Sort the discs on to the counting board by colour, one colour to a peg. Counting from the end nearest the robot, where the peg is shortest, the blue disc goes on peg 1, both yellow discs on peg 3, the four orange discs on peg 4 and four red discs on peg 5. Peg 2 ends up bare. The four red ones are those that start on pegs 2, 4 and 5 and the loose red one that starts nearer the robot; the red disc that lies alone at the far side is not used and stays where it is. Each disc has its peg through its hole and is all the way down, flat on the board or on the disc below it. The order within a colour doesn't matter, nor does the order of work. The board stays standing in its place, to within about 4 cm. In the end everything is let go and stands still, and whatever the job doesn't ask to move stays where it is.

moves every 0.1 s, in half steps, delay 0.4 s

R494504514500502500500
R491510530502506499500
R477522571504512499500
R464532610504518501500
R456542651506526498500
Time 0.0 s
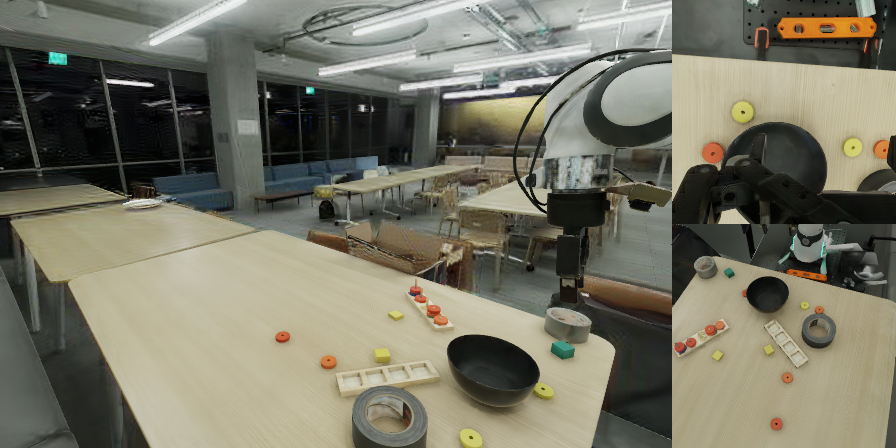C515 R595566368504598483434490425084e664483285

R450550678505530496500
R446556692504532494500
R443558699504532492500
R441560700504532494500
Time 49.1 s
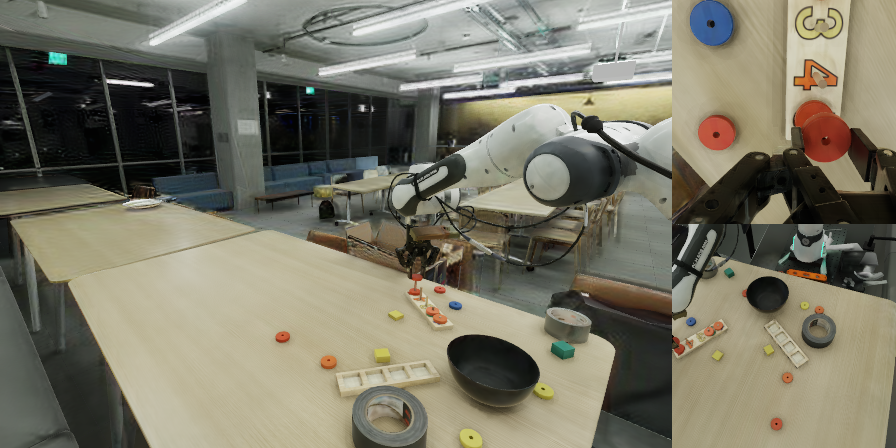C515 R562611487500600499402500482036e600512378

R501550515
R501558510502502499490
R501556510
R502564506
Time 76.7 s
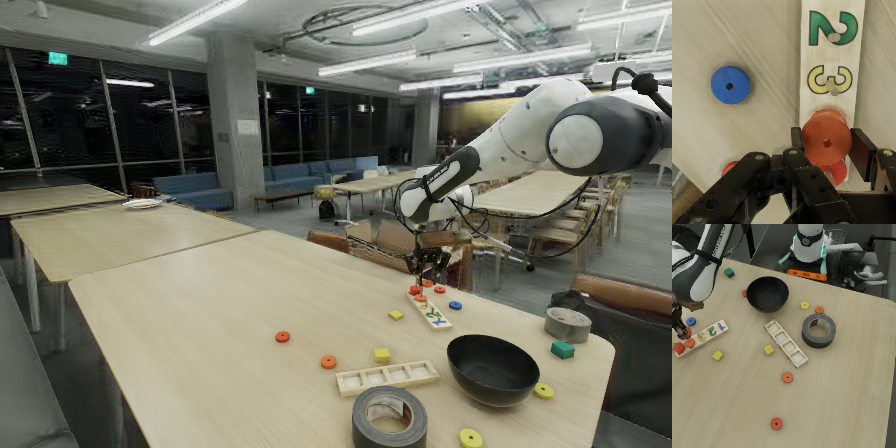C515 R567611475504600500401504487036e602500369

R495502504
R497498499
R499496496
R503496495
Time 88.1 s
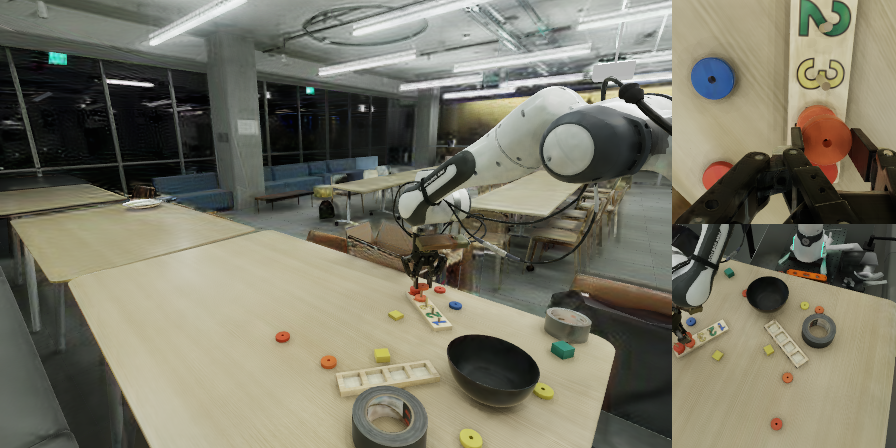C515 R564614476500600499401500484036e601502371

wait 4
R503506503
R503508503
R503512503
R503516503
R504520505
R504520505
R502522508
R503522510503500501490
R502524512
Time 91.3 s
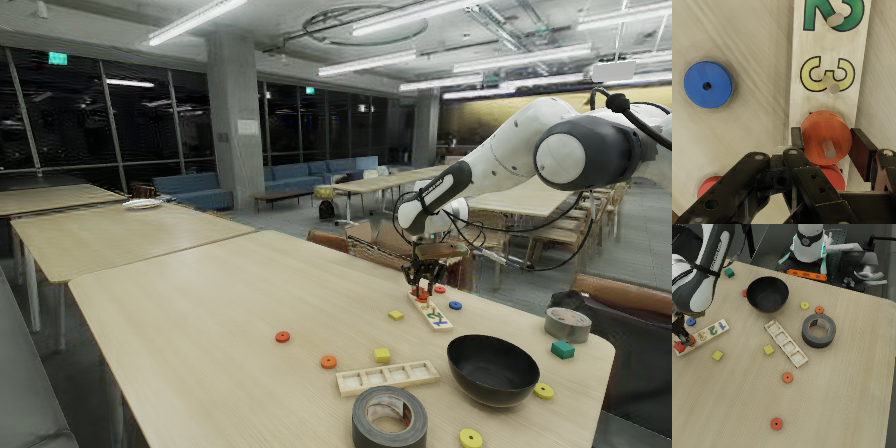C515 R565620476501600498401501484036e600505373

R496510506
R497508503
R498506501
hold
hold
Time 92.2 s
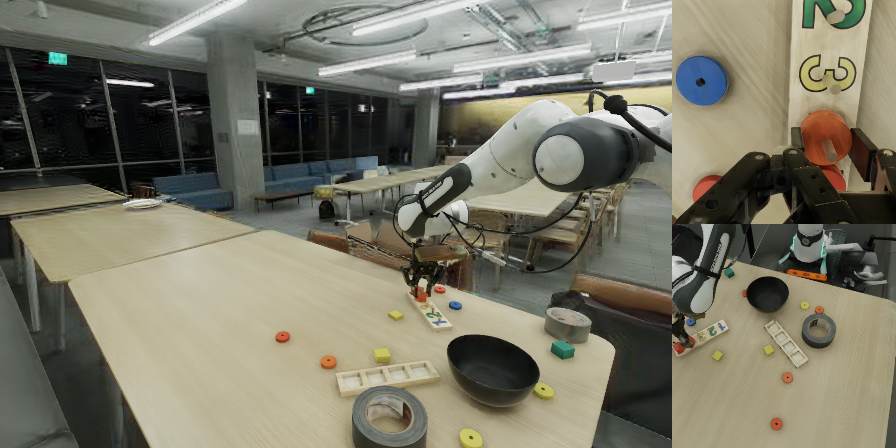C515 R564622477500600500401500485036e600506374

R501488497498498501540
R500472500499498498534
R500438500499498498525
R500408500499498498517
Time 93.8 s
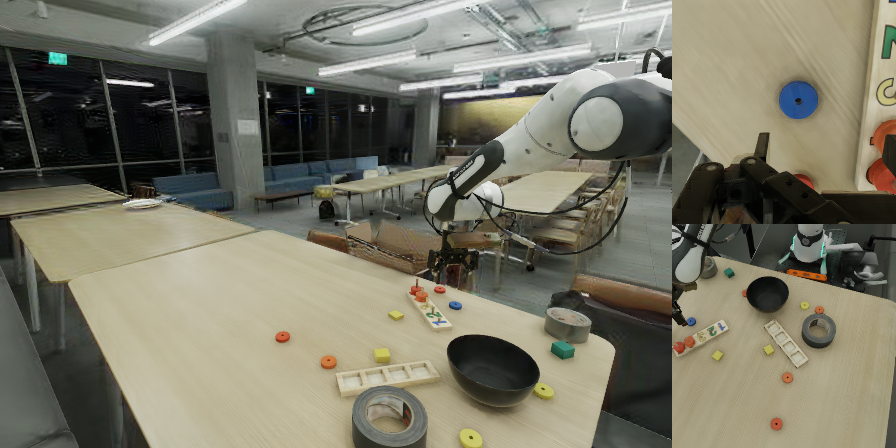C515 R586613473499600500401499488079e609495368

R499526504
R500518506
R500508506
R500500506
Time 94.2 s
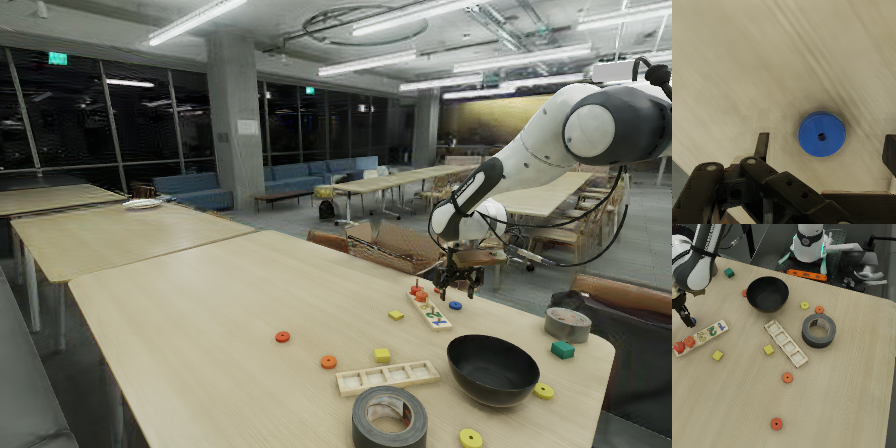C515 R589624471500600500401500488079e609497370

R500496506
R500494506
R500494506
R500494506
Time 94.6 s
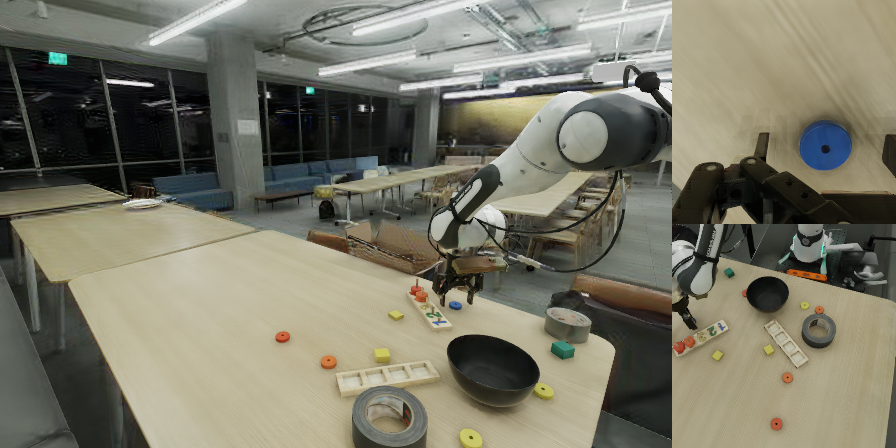C515 R589628470500600500401500488079e608499371

R500494506
R499496504
hold
hold
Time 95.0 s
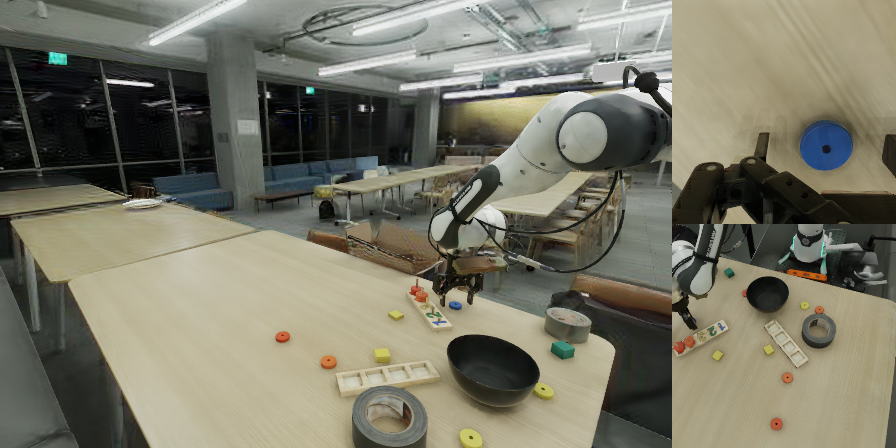C515 R589628471500600500401500487079e608499371

hold
R501502496
R501502496
R501502496
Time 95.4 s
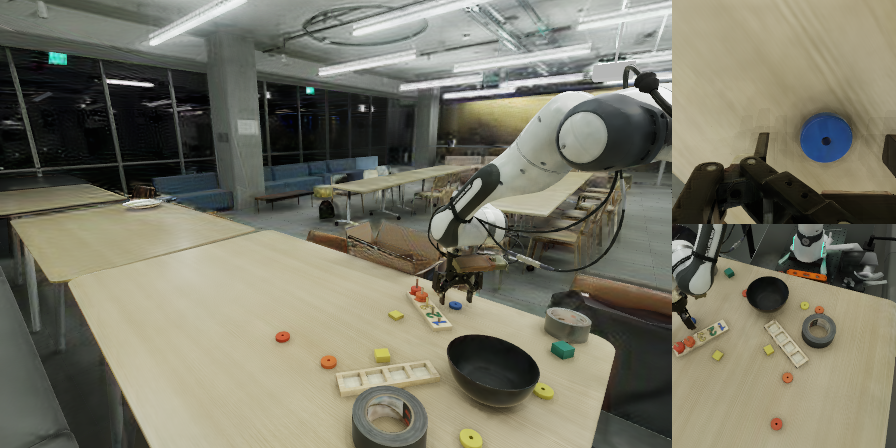C515 R589627472500600501401500486079e608499371

hold
hold
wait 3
R501500502500502500460
R501500502500502500460
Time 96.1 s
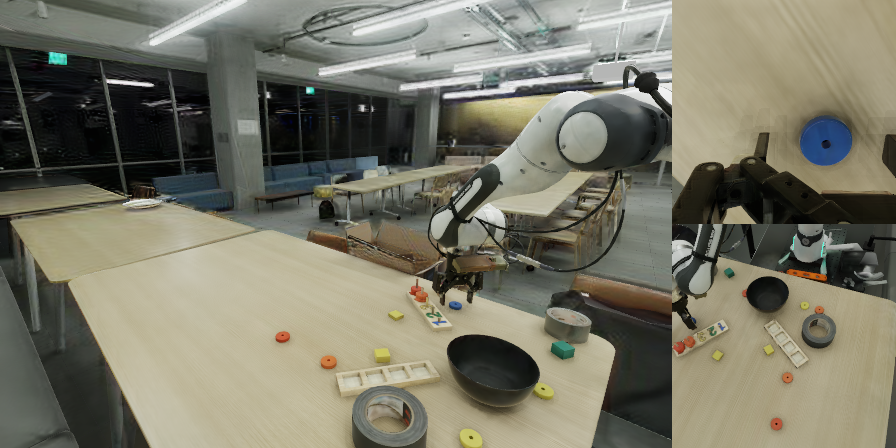C515 R589627471500600500401500486079e608499371

R501500502500502500460
R501500502500500500460
R502500499500500500462
R502500499500500500471
R502500499500500500481
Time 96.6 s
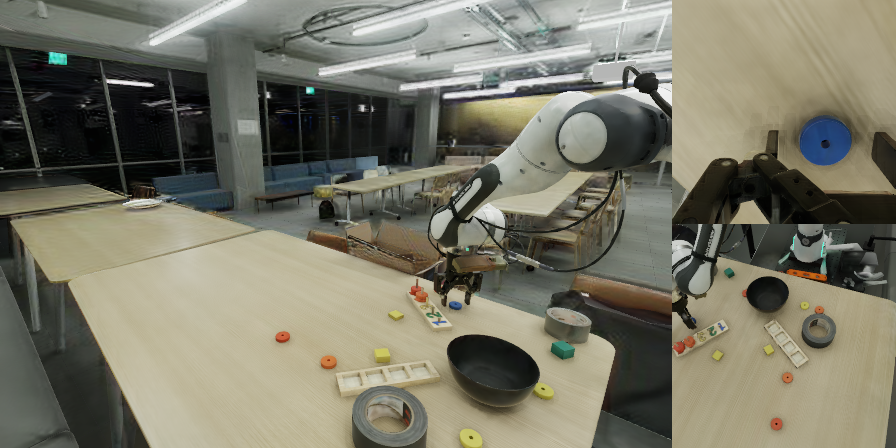C515 R588627471500600500401500486063e608499371

R502500499500500500484
R502500499500500500484
R500500500500500500484
hold
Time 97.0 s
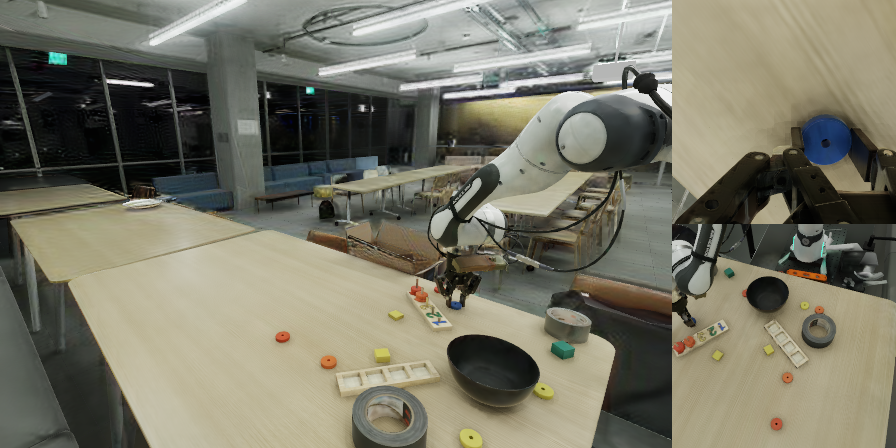C515 R589627471500600500401500487036e608499371

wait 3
R499486498
R499472498
R496440495
R494412489
R477400461
R459402433
R437430396
R423458367
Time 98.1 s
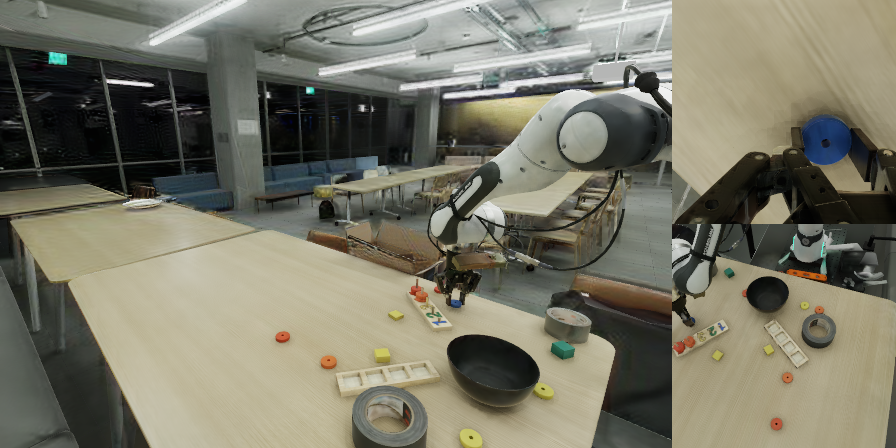C515 R588624472499600500401499487036e608498371

R428488363500502494490
R440504374503502495490
R462520407505502496490
R478528433507504496490
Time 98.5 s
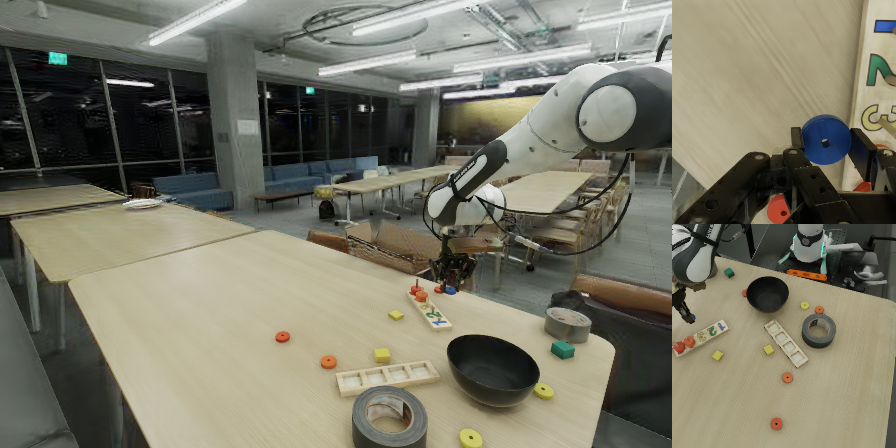C515 R580612466497600499401497486036e609491364

R495532459508504498490
R503530476510502497490
R505526488510502497490
R503522495508502498490
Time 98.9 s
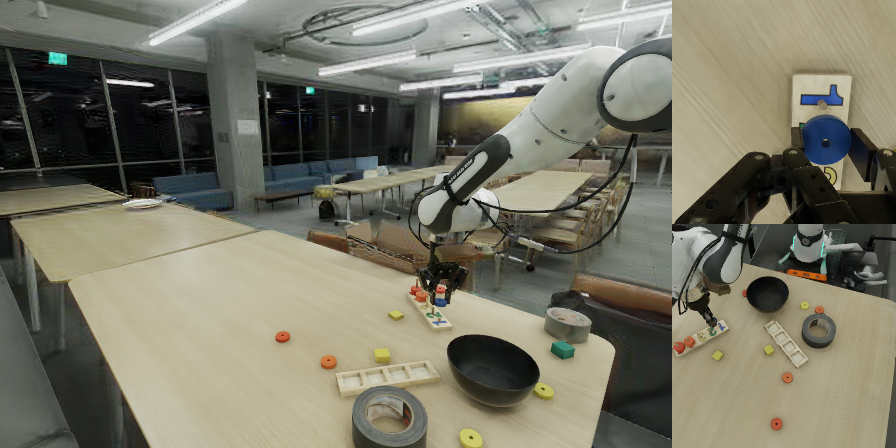C515 R569614449499600496401498486036e607486356

R501516497508502498490
R497510499508502498490
R498506501508502498490
R497504499508502499490
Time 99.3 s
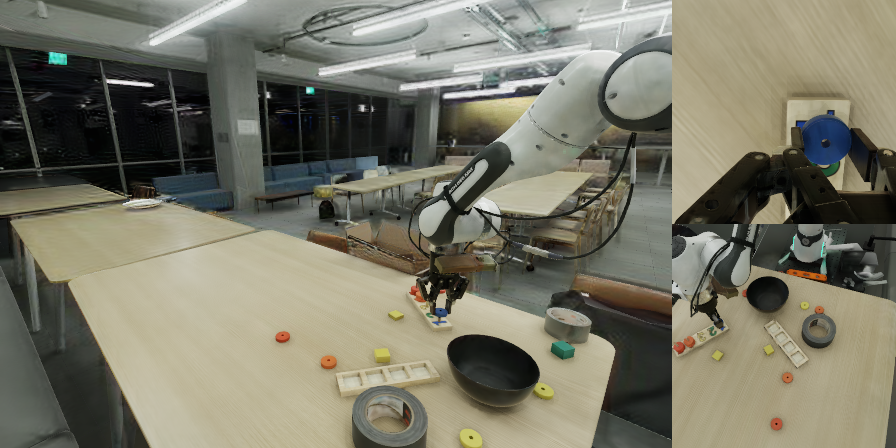C515 R569618446499600496401498486036e607486356

R498504501508502499490
R497504499508502499490
R499502496506500498490
R501500496
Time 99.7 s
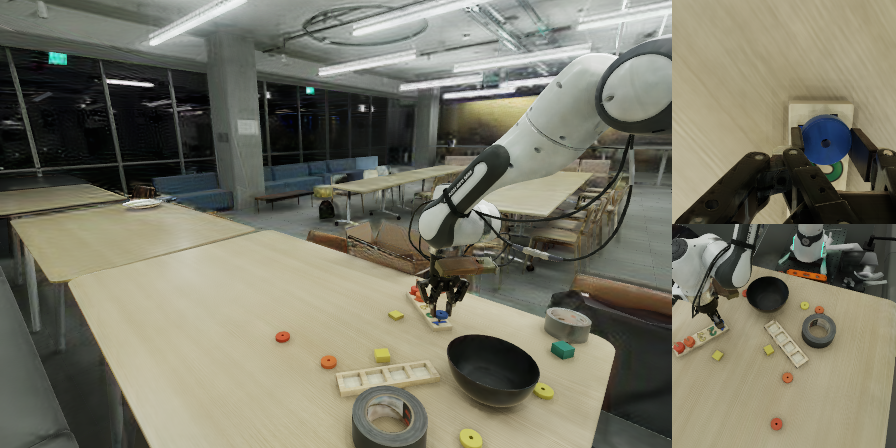C515 R569619446499600496401499486036e606487356

R501496497
R501494497
R501494497
R501494497
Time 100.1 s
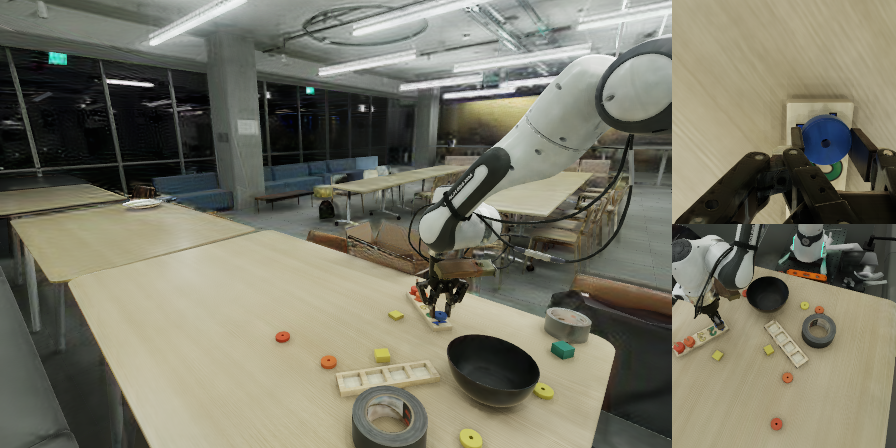C515 R569620446499600499401499487036e606487356

R501494497
R501496497
hold
hold
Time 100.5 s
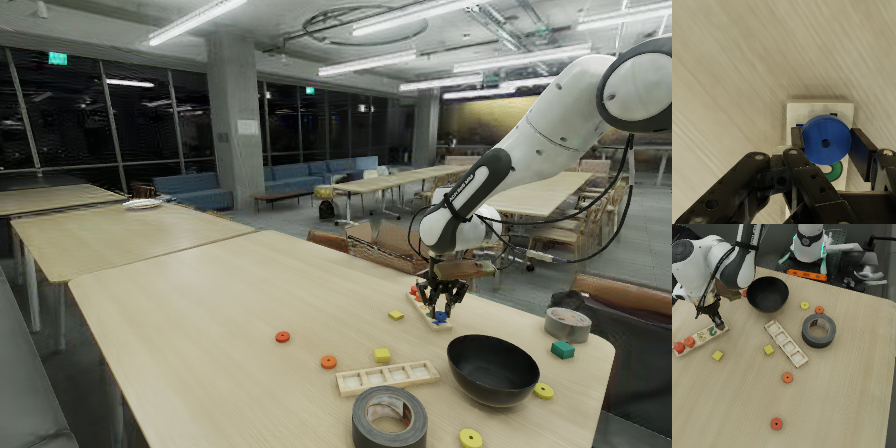C515 R569620446500600500401500487036e606487356

hold
hold
hold
R503504501
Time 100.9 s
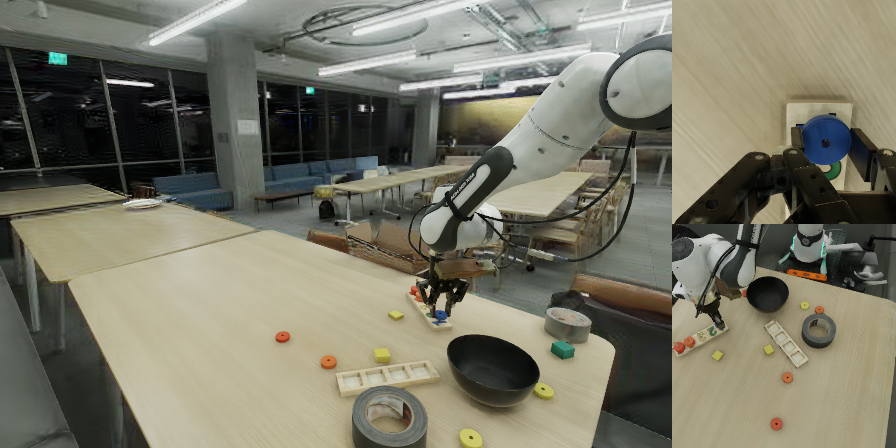C515 R569620445500600500401500487036e607486355

R505504503
R505504503
R505504503
R505504503
R503504503
R503504503
R501504504
R501504502
hold
R501508502
R501510504
R501514504
R502516506
R500516506
R501518508
R499518511503500501490
R500520513
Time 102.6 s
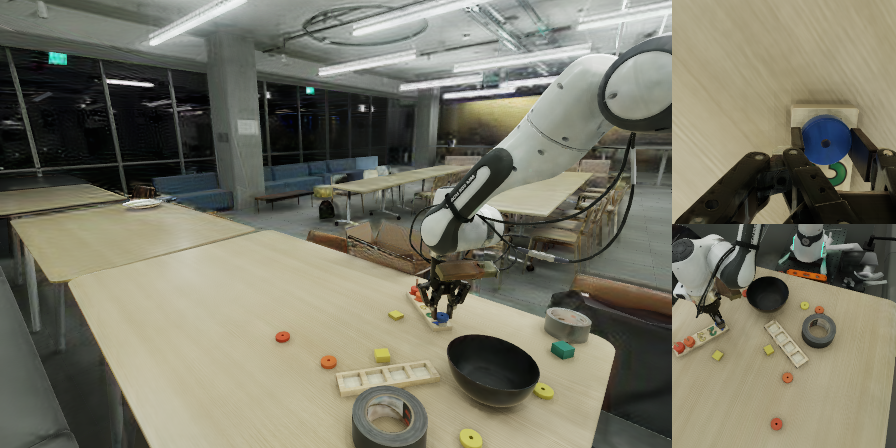C515 R570621445500600499401500487036e607486356

R498522513504500501490
R499522515
R499524515505500503490
R497524518
R497524518505500503490
R497526518
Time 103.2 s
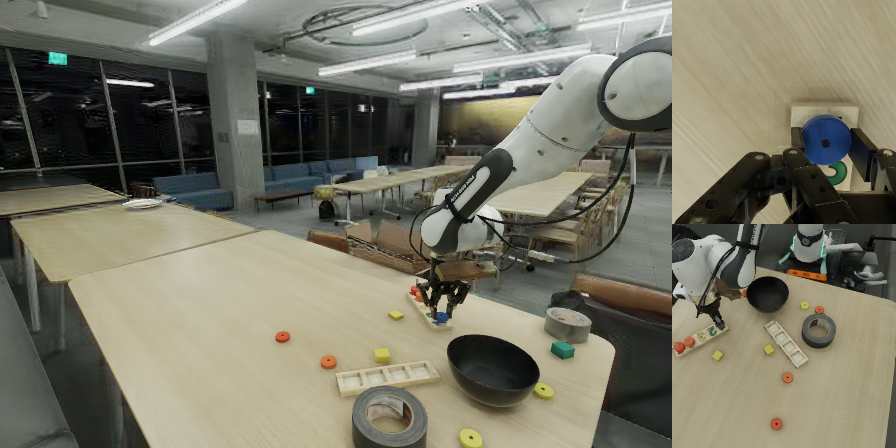C515 R570621445500600500401500487036e606486356

R499526517505500503490
R499528515
R499526509
R501526502500500500490
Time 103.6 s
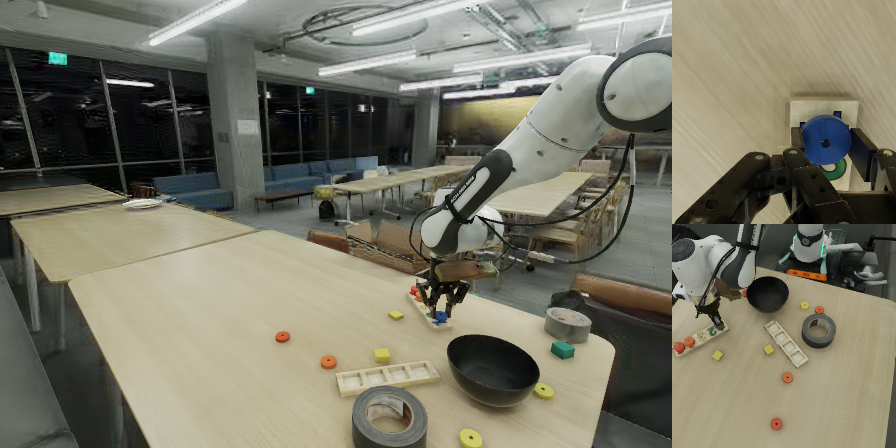C515 R569621447500600502401500487036e606487356

R501526497497500499490
R501524491496500499490
R501524491
R501524491
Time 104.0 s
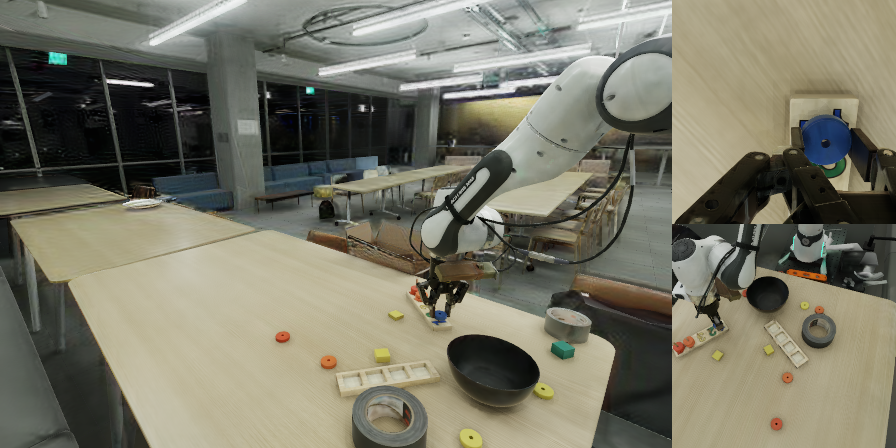C515 R569621447499600503401500487036e606487356

R501524491
R501524491
R501524491
R501524491
R501524491
R501524491
R501516491
R499508490493500498490
R499500490493500498490
R499498490493500498490
R499498490493500498490
R499498490493500498490
R499498490493500498490
R499498490493500498490
R498498494
R497498497
R496498501
R495498504
R496502506
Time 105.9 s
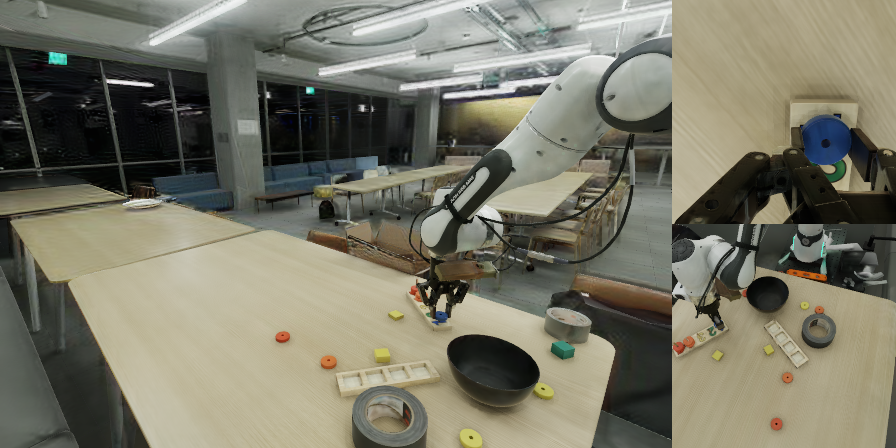C515 R569621446500600500401500487036e606487356

R497506505
R499512504
R499516504
R500516506
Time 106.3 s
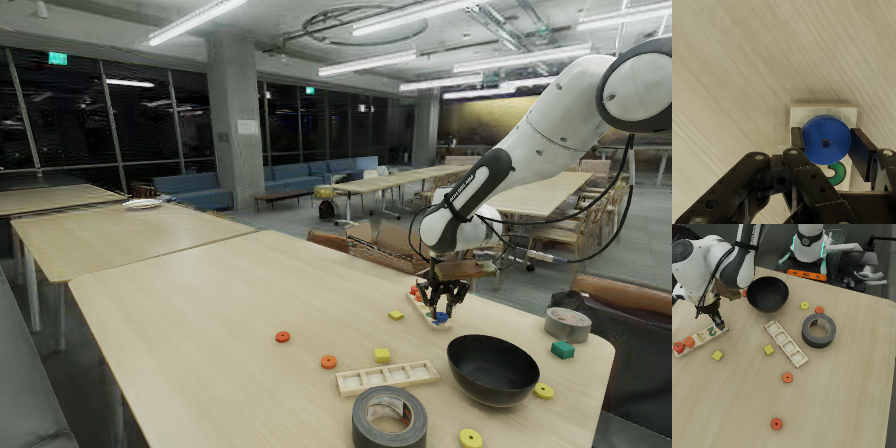C515 R569620446500600499401500487036e606487356

R500520506
R499520509503500501490
R499522511
R498524513505500503490
R497524516505500503490
R497524518507500502490
R496526520508500504490
R495526523509500503490
R495528525509500503490
R495528523509500503490
R495528523509500503490
R499528515505500503490
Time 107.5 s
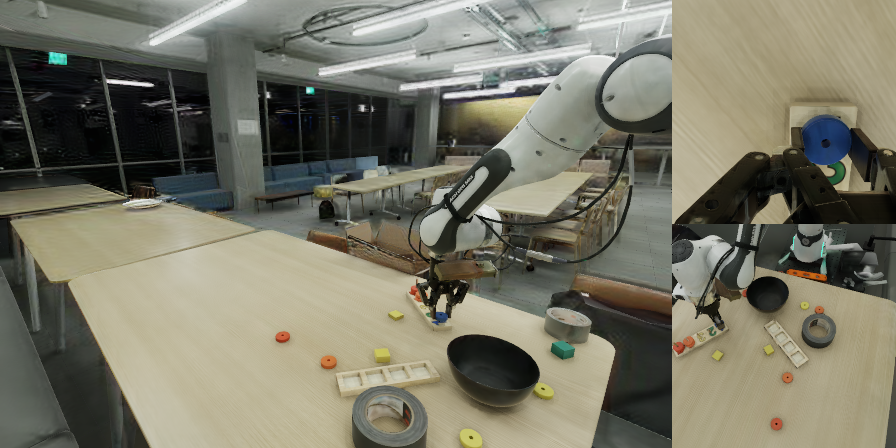C515 R569621446500600500401500487036e606487356

R498522507
R499512503501500502490
R497504499499500503490
hold
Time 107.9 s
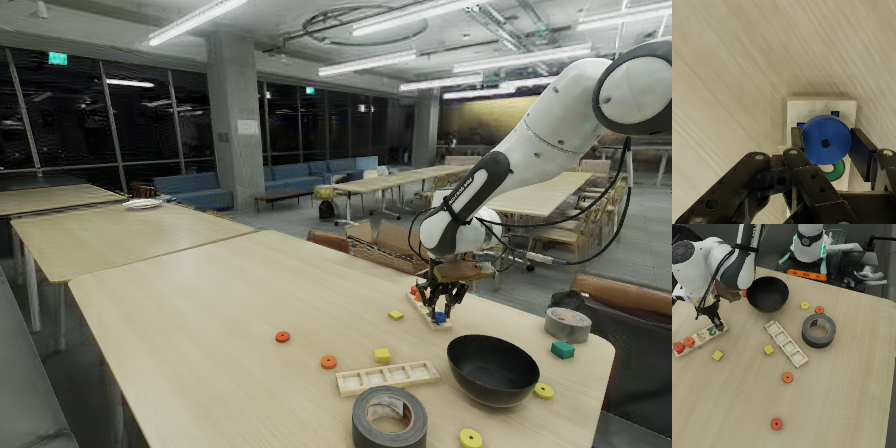C515 R569622447500600501401500487036e606487357

hold
hold
hold
hold
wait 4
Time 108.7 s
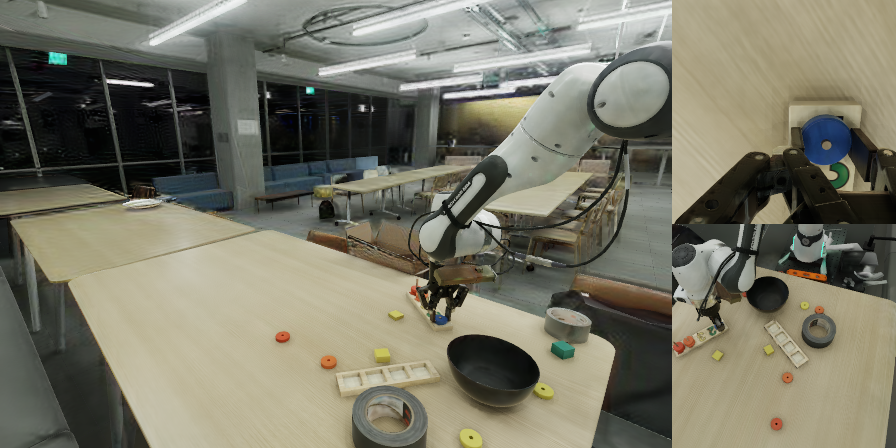C515 R569624447501600501401501487036e605488358

hold
hold
hold
R501502502502500499540
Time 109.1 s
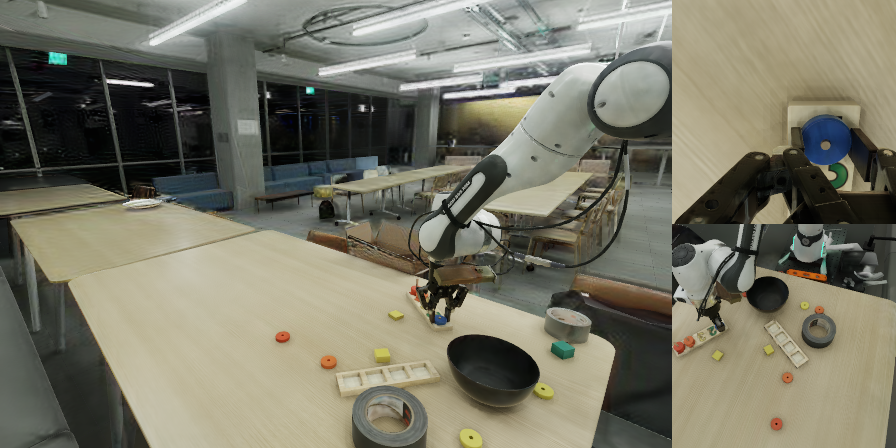C515 R569624446500600500401500487036e605488358

R501500502502500499540
R501488502502500499540
R501472502502500499534
R502440508502504499525
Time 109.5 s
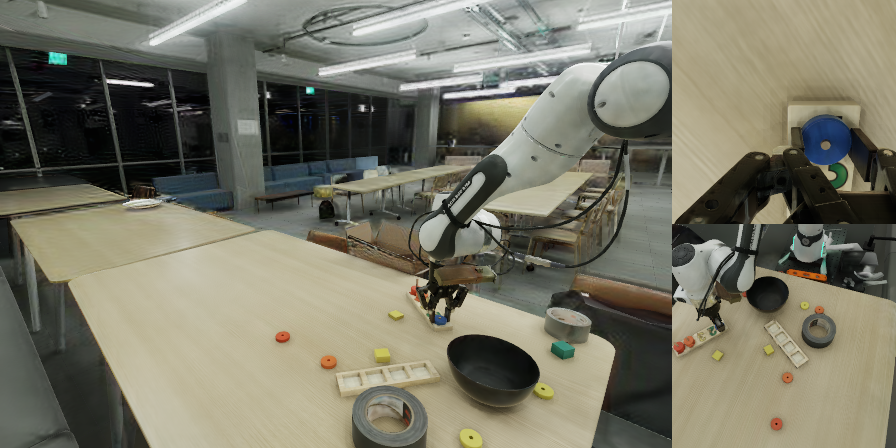C515 R569624446499600500401499487036e605488358

R506410511500506500517
R520398544499514498508
R532398574499518498500
R547424613501524497500
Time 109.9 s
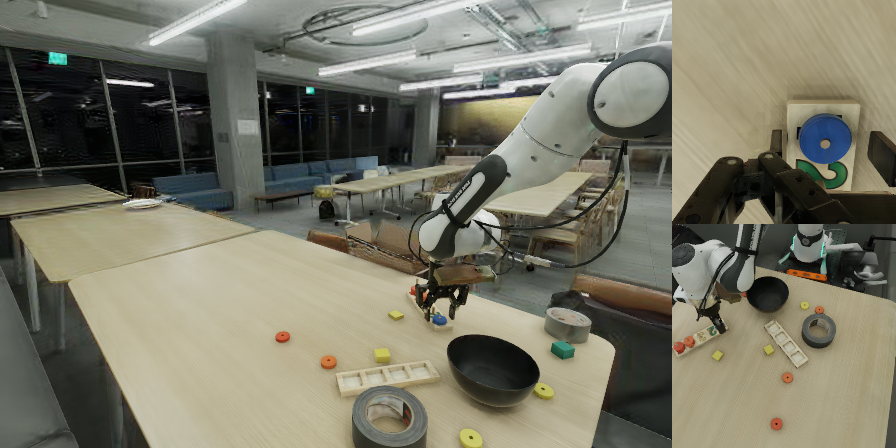C515 R569623447499600500401499487067e605488358

R554454640501528496500
R553484657499530496500
R547506670499532496500
R541532672499530496500
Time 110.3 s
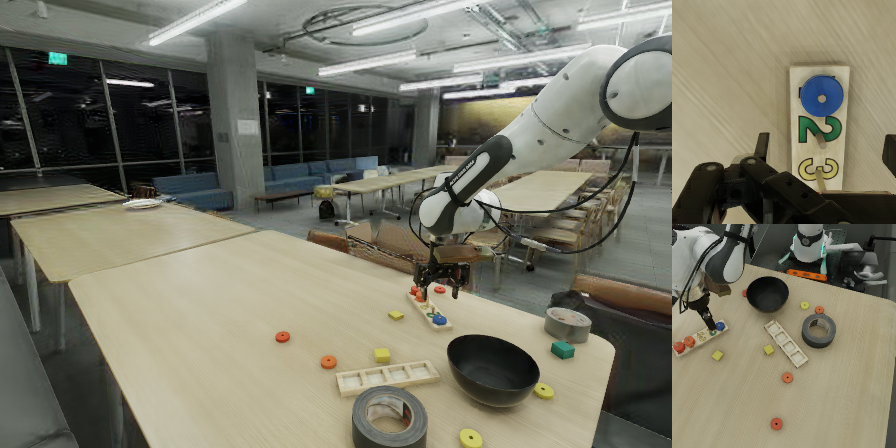C515 R570611454498600500400498490079e608487357

R536548671498530494500
R524570639498528494500
R515584611500524494500
R501584573501520496500
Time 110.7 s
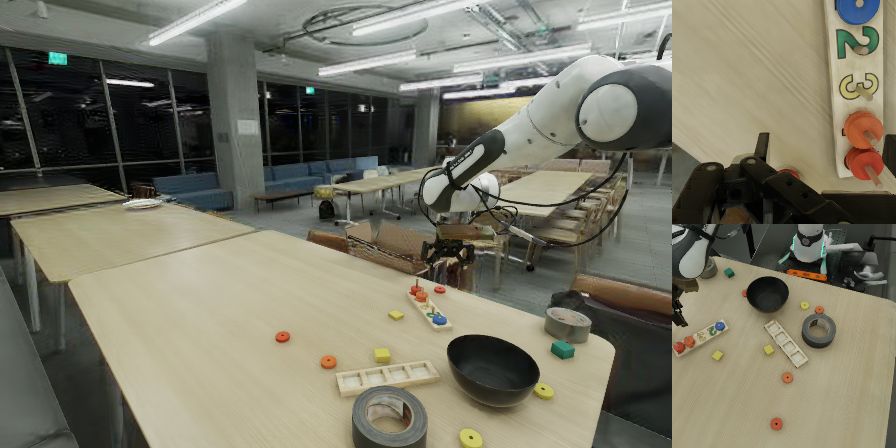C515 R580605474497600500400497503079e609494366

R494576546501518496500
R490554528501514496500
R490536520501510497500
R493520517504508499500
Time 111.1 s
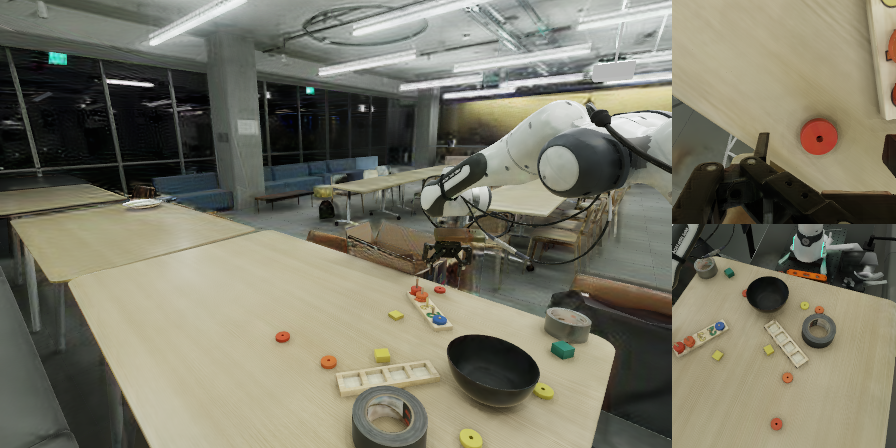C515 R586615492498600499401498514079e607510380

R494514514504508499500
R496504514504508499500
R496500514506508498500
R494496514506508498500
